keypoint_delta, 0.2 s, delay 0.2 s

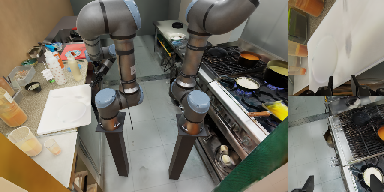R 531 30 913, 1 88 48, 100 3 -6, 88. L -372 637 809, -52 55 -65, 3 77 64, 32. Camera 728, 0 67 74, 100 1 0

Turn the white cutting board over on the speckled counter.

R500500500495500500504500500 L559627418414407519415376566
